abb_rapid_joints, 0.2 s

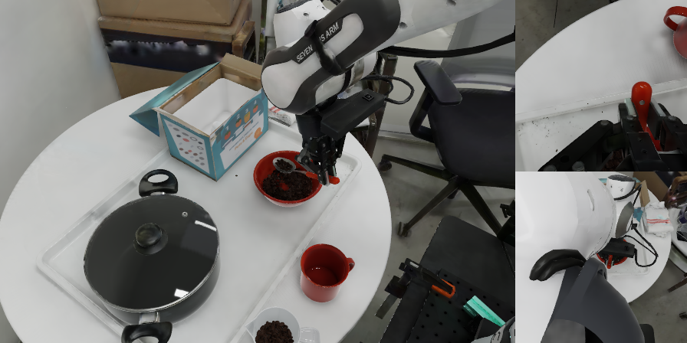R joints 11 14 -29 -130 3 122 -8, 417 -136 138, -35 7 -93, 20 98 0, 17. Camera 221 381 749, 39 -54 -74, -81 -58 0
MoveAbsJ [11.4,13.6,-28.7,-129.7,3.2,121.9,-8.2], vmax, fine, tool0;
g_MoveTo 16.6;

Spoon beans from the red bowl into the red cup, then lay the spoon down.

MoveAbsJ [11.9,10.1,-29.0,-131.3,0.1,120.2,-9.6], vmax, fine, tool0;
g_MoveTo 0.2;
